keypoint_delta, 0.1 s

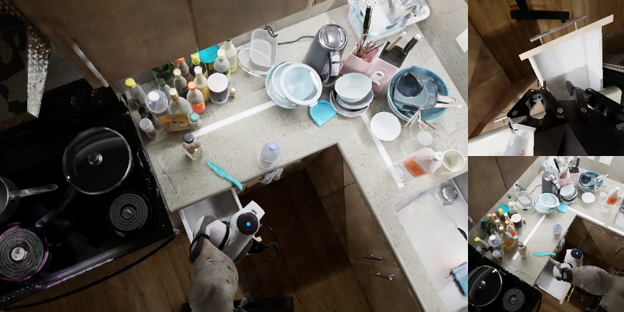R 21 1413 56, -8 100 2, -100 -8 -3, 53. Camera 1464, 1 97 23, 100 -1 0

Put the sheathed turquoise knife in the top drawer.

R489497543511498510505502474
